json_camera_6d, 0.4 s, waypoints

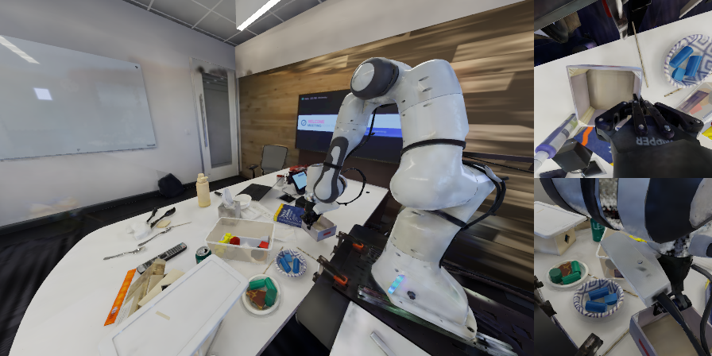R 229 264 832, -2 95 32, -90 12 -42, 6. Camera 649, 3 -94 -34
{"arm": {"position": [0.229, 0.264, 0.832], "rotation": [0.435, 0.299, -0.850, -0.900, 0.125, -0.417], "gripper": 0.006}}

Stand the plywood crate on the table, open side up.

{"arm": {"position": [0.248, 0.304, 0.866], "rotation": [0.432, 0.321, -0.843, -0.901, 0.119, -0.417], "gripper": 0.000}}
